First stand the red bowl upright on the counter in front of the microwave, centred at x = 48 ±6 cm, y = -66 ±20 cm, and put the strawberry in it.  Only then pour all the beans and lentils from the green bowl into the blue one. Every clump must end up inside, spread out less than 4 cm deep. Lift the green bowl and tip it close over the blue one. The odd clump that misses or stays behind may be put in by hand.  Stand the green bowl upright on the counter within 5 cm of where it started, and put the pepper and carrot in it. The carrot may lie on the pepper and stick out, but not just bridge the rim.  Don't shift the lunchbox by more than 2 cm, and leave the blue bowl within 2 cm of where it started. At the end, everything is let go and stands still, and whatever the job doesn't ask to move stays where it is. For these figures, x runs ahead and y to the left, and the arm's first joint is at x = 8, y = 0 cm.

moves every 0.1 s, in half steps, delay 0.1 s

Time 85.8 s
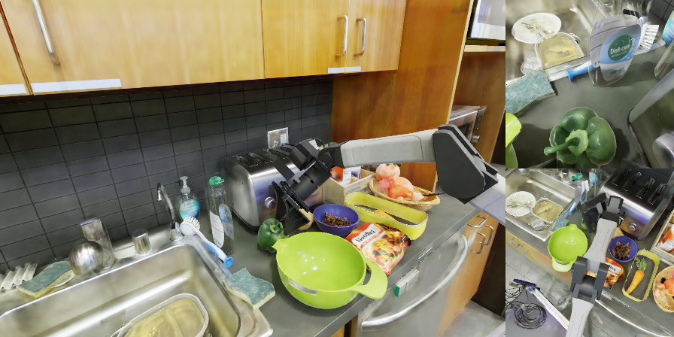C520 R514599398424563484481502598074

R491528494500504493500
R491526494500504496500
R494522494
R497514499
R503512501
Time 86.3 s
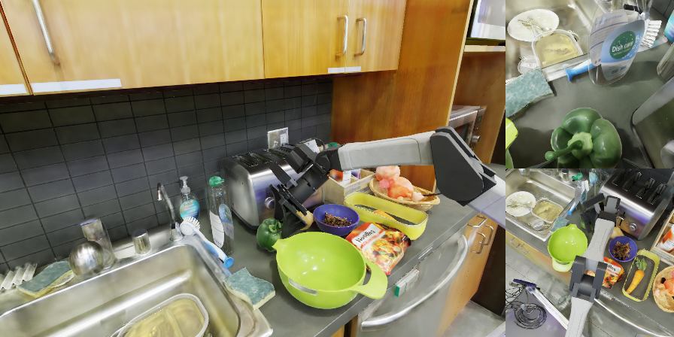C520 R511601397424564486482501598074

R507512500
R508512497
R506508498
R504504500
hold
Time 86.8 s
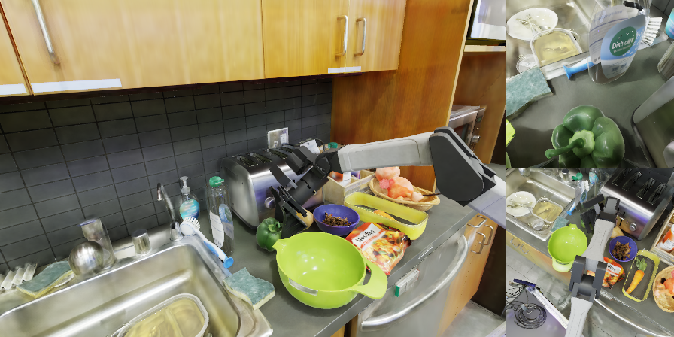C520 R512603397425564486483502598074

hold
hold
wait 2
R500498500500500500495
R500498500500500500495
R500498500500500500489
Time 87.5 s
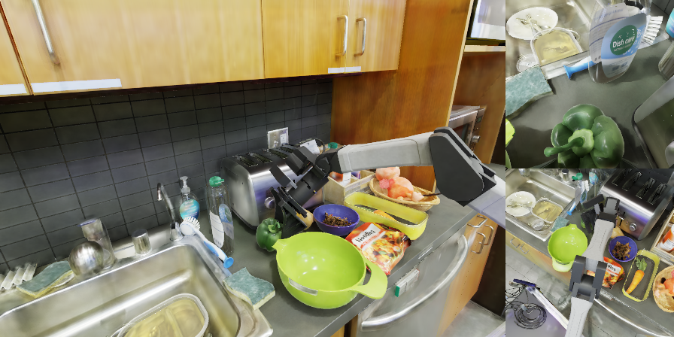C520 R512603397425564485483502598068

R500498500500500500489
R500498500500500500489
R500498500500500500489
R500498500500500500489
R500498500500500500495
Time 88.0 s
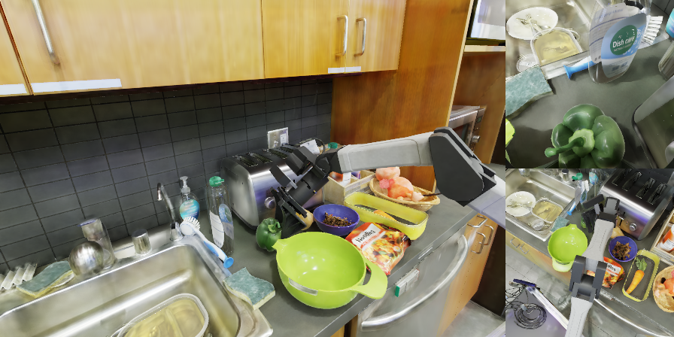C520 R512603397425564485483502598062

R500498500500500500495
R498490501500500500495
R496480500500500500505
R496464500
R495448503
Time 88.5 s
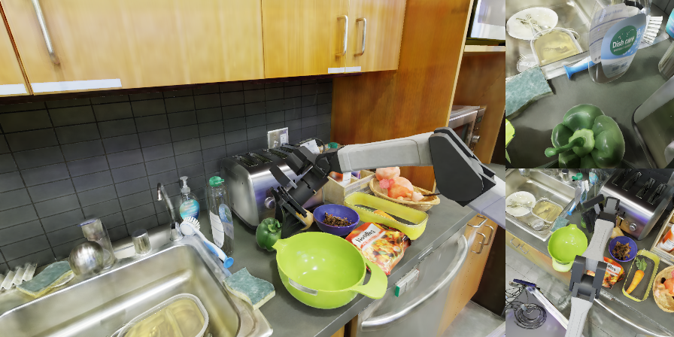C520 R512602397425564485483502598063

R498448501
R502454499
R507478493497500495500
R509496492494500494500
R509506492494500494500
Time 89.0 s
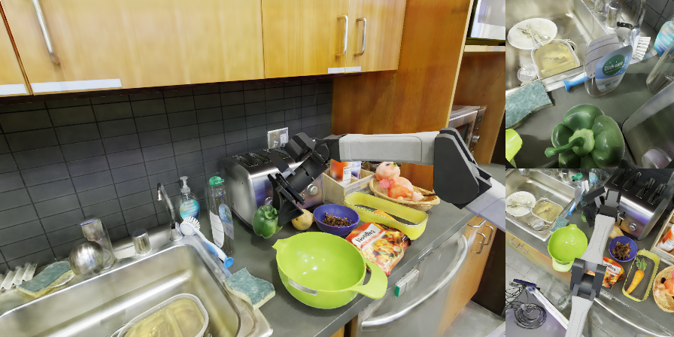C520 R510593398424563487483500598063

R507506493497500495500
R504500495
R503494498
R502494499
R500494500
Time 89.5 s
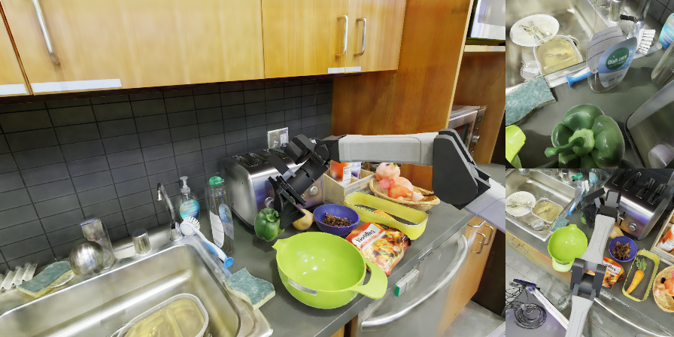C520 R512595397425565485483502598063

R498494501
hold
hold
R503488498
R508476495
